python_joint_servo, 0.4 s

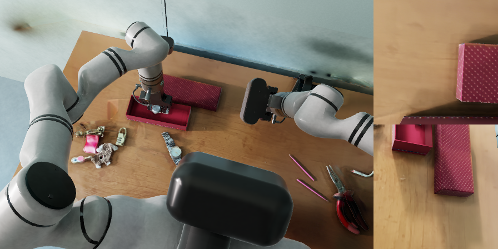R joints 60 87 -143 -83 -124 -54 155, 433 -65 99, 38 25 -89, 92 3 40, 23. L joints -51 -97 115 58 125 85 -215, 374 212 38, 0 -1 -100, 7 -100 1, 40. Camera -26 13 1010, 35 10 -93, 27 -96 0
right.servo_j([1.055, 1.521, -2.488, -1.457, -2.161, -0.938, 2.701])
right.gripper.move(0.023)
left.servo_j([-0.886, -1.698, 2.003, 1.013, 2.178, 1.478, -3.755])
left.gripper.move(0.040)

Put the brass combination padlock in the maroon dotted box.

right.gripper.move(0.022)
left.servo_j([-0.768, -1.570, 1.970, 1.367, 2.137, 1.643, -3.876])
left.gripper.move(0.039)
